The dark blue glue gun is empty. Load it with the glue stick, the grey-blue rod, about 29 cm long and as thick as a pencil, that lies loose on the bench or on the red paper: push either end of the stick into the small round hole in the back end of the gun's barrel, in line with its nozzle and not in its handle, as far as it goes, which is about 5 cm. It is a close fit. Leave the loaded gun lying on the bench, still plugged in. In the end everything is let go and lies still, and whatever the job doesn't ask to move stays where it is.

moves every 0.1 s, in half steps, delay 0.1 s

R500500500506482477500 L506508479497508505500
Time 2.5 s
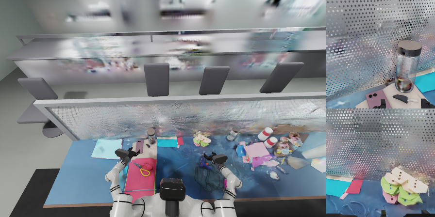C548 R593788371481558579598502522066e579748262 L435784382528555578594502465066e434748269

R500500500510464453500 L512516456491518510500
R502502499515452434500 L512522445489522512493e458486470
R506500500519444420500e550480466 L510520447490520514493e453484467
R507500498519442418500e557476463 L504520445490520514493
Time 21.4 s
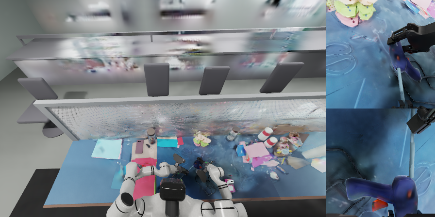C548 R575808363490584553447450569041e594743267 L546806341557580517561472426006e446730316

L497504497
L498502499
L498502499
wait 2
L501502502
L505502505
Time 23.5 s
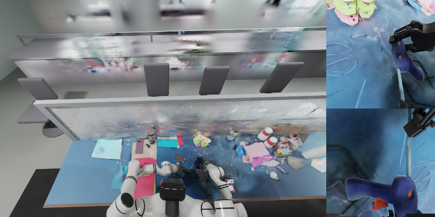C548 R576808363490584554447450569041e594743267 L548807342556581516561473426005e450727319

L504496501
L504496501
L504496501
L504496501
L504496501
L504496501
L504496501
L504496501
L497496495
L490496489
L487500488
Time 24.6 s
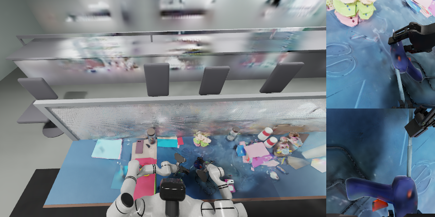C548 R576808363490584553447450569041e594743267 L548806341557581517561472426005e449728318

L482506489
R504498501 L481508487
R506498502 L483508487
R505498503 L486508492
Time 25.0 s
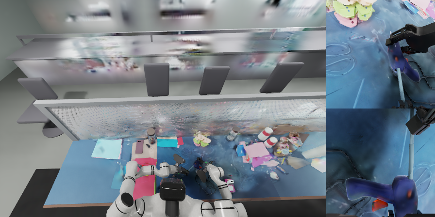C548 R575808363489584553447450569041e594743267 L547805340558580517560472425005e446728318

R506498502 L489510495e497492505
R504498501 L494510498e504490509
R504500501 L501506502
L499506502
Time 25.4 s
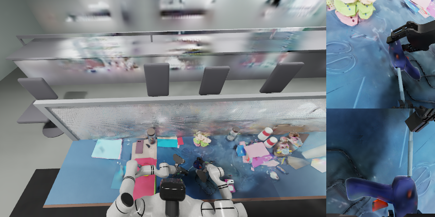C548 R575808363489584553447450568041e594743267 L546806340557580517561472426006e446727318

L497506495
L498504493
L498506493
L498506493
L495506495
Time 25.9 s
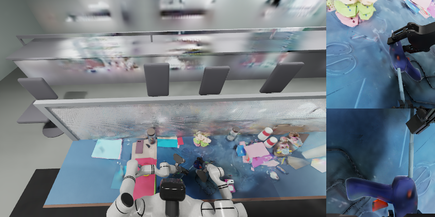C548 R575808363490584553447450568041e594743267 L547806341557580517561472426006e447727319

L495506497
L497504497
L497502497
L499502498
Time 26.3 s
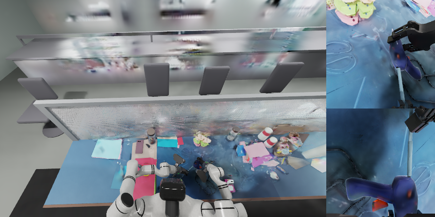C548 R575808363490584553447450569041e594743267 L546806340557581517561472426006e447727319

hold
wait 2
L501500502
L501502504
L503500505
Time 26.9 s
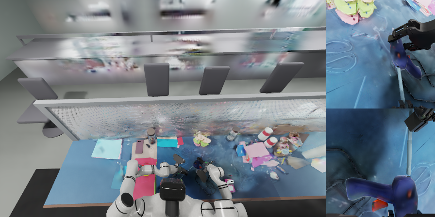C548 R575808363490584553447450569041e594743267 L546807340556581517561473426005e447727319

L505498503
L506498502
L506498502
L505498503
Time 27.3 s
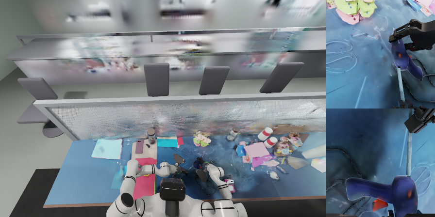C548 R575808363490584553447450569041e594743267 L546807341556581517561473426005e447727319

L505498503e504488509
L505496503e504488509
L501496504
L501498504
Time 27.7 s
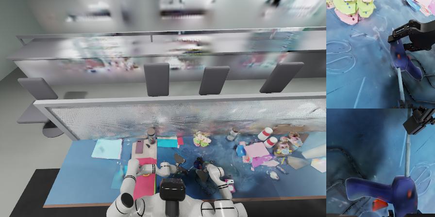C548 R575808363490584553447450569041e594743267 L547807341556581516561472426005e448726320

L501498504
hold
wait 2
L497498497
L492498492
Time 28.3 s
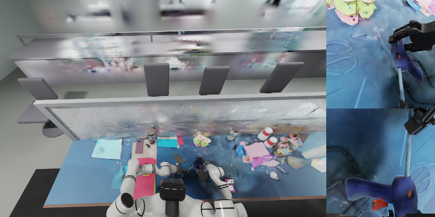C548 R575808363490584553447450568041e594743267 L547806341557581517561472426005e448726320

L487500488
L486502492
L491504496
L494504498
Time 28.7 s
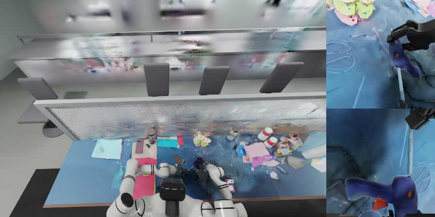C548 R575808363490584553447450568041e594743267 L546806340557580517561472426005e446726320

L500504500
L503504503
L504502501
L505500497
